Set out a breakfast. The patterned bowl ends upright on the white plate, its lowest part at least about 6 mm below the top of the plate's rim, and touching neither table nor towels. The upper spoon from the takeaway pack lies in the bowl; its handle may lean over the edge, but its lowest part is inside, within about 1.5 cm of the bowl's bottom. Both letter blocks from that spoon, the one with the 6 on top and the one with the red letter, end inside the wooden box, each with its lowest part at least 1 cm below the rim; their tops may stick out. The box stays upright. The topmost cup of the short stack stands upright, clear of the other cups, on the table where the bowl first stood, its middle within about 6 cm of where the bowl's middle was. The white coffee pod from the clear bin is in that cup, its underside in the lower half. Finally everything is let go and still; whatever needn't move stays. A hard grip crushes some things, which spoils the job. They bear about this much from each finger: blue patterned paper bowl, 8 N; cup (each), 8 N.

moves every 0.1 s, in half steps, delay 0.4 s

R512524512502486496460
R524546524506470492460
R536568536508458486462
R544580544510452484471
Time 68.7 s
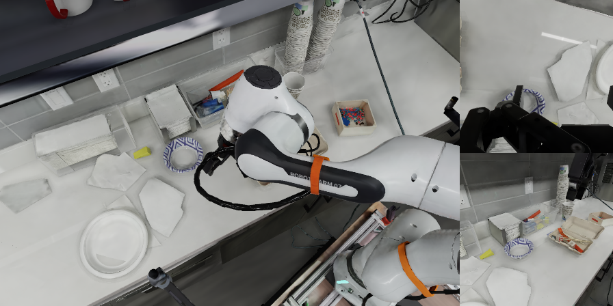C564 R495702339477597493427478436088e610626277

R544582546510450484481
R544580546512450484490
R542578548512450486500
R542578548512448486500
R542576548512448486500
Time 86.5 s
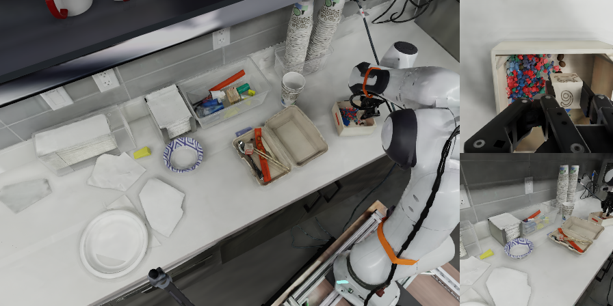C564 R632766425500600499507499400030e606639326

R506530514
R506530512
R506526512
R506522512
R506518514
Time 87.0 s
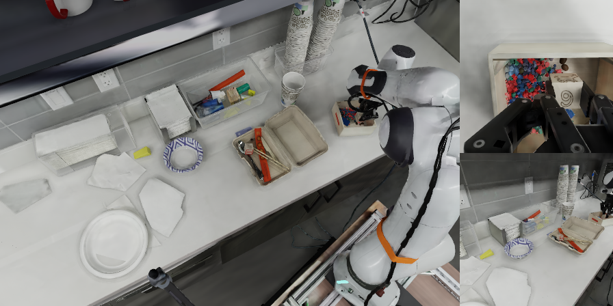C564 R632769425500600500507500400030e606640328

R506516514
R506516514502498502515
R506516514502498502515
R506514512502498500515
R506508510502498500508
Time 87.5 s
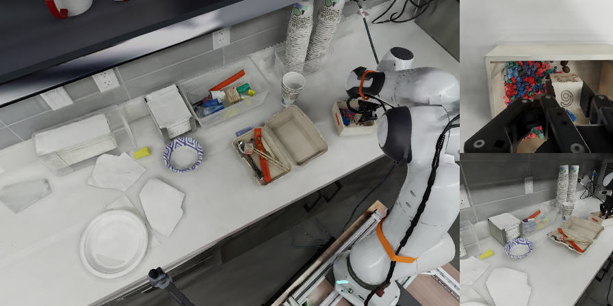C564 R632771425500600500507499400030e605641330

R502504510
R500500508
R500498504
hold
hold
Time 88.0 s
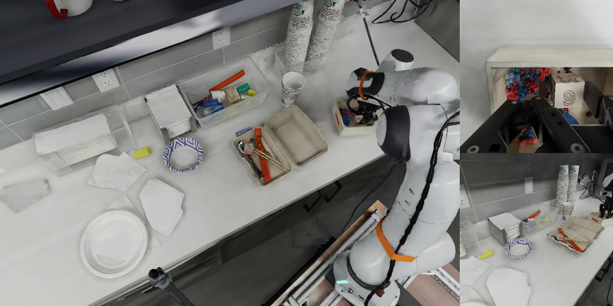C564 R633773426500600501508501400045e605642331

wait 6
R494452496
R488406494
R450384478506498502500
R418376460514496502500
R400408443514496502481
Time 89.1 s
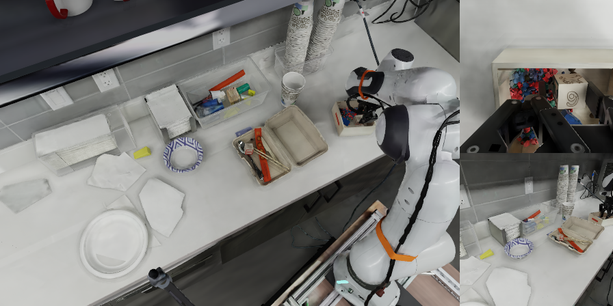C564 R633773427500600501508501400045e605641330

R394444429514496502481
R402472429514498502484
R432488442512500500494
R434494446512500500500
R432496448514500500500
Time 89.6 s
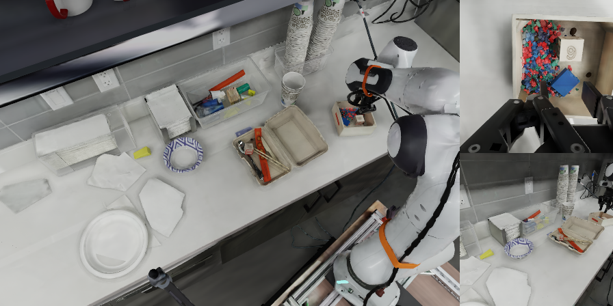C564 R622757426496600507511508401037e606635320

R420496448516498500500
R432494454512500500500
R430492452512500500500
R428490452514500500500
R418492450516498502500
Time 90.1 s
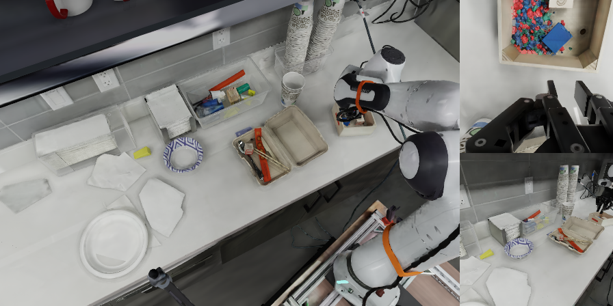C564 R607755419494599515514515402027e607630309

R432492454512498502500
R430494454512498502500
R428492454514498502500
R418492452516498502500
R434494456514500502500
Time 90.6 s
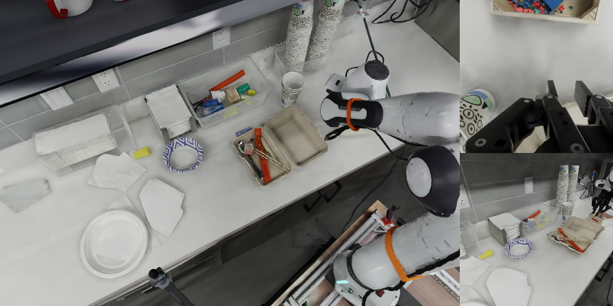C564 R593755413493597522516523404027e607628302

R430494454514500504500
R428492454514498504500
R418492452514498504500
R432492456512498504500
R430494456512498504500
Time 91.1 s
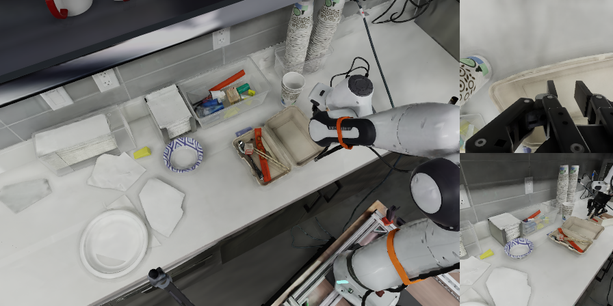C564 R579755408491595529518530406027e606627298

R428494456514498506500
R418494452516498506500
R436494458512500504500
R438494458512500504500
R436492460514500504500
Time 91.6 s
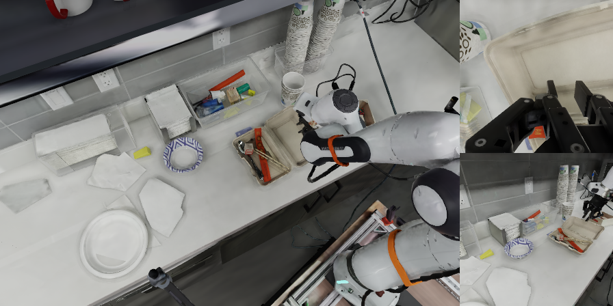C564 R565754402488593535520537409027e605627295

R426492458516498506500
R442496462512500506500
R440498462510500506500
R432498464512500506500
R418496464514498506500
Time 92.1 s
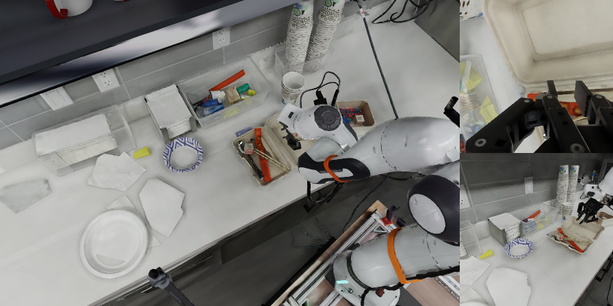C564 R550754396486589542522545413027e602627294

R432494474512498506500
R428496478510500508500
R424498478510500506500
R414500474512500506500
R430500480510500506500
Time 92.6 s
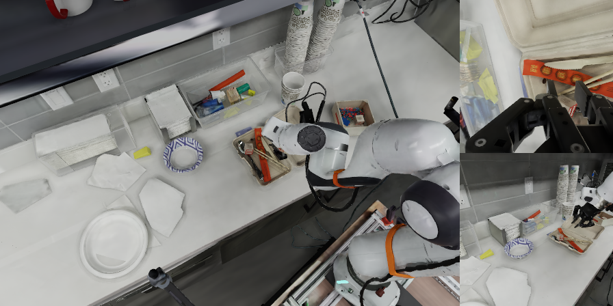C564 R537754389483586549524552418027e599627293

R426500480512498506500
R420500476512498506500
R408500471514498506500
R424500474512498506500
R422500474512498506500
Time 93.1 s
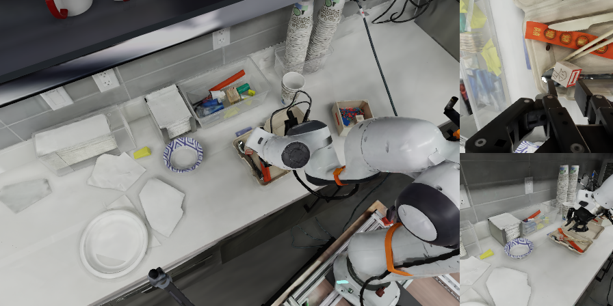C564 R524753384479582554524558422027e596627295

R420500474512498506500
R410500470514496506500
R422502474512496506500
R420506474512496506500
R418508474512496508500
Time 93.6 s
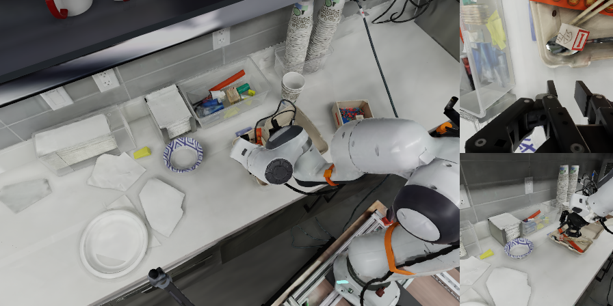C564 R511753378477577559524564427027e594628297

R408512471514496508500
R422510474510496508500
R418518472510496508500
R416522474512496508500
R410528472514496508500
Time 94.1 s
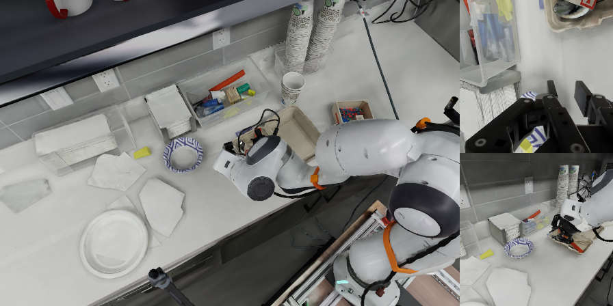C564 R497753373474572565525570433027e591630301

R422526474510496508500
R428530476508496508500
R438528482508496508500
R444526484508496506500
R450526484508496506500
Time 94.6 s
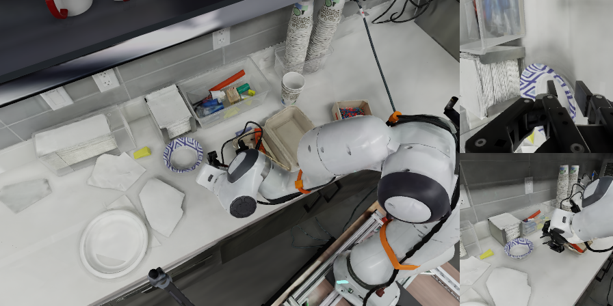C564 R484755368472566569526575439027e585633309

R456522486506498506500
R462518488506498506500
R466516490506498506500
R470514492506498506500
R470514492506498506500
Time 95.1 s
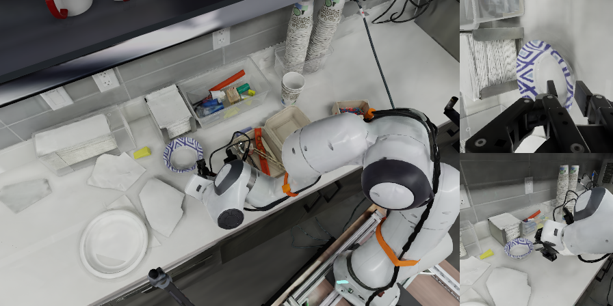C564 R475759365470563572526578443027e580638315

R472514492506498506500
R476512494504498506500
R482510496504498506500
R486506498504498506500
R488504500504498506500
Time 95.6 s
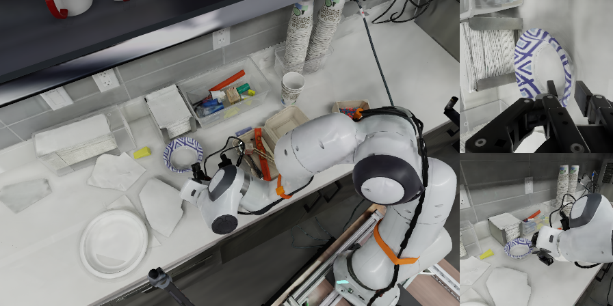C564 R471761363469561573526579444027e577641318

R490504498504498506500
R490504498504498506500
R492504498
R496504498
hold
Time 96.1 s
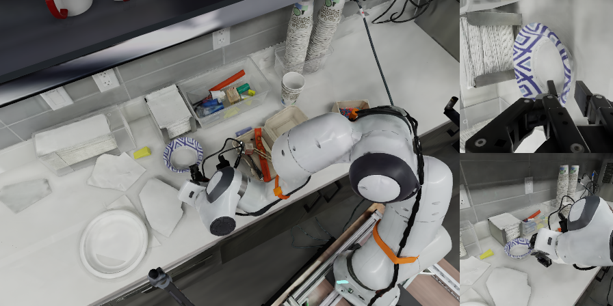C564 R469762363468561573526579445027e576642319

hold
hold
hold
hold
hold
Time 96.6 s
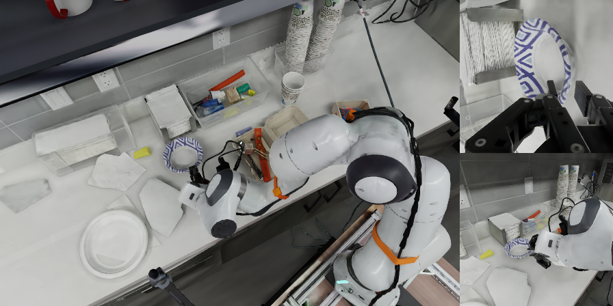C564 R468763362466559573524581446027e574643319

R496512510
R490526518
R486540526
R482548530
R480550528
R480546524
R480538520
R484524512
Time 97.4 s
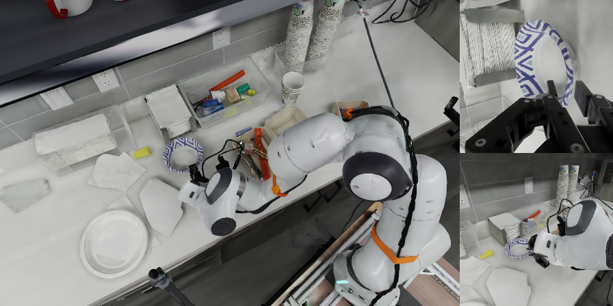C564 R468765365466558574524581447027e573645321

R488518510
R490514508
R490514510
R492516510
R492518510
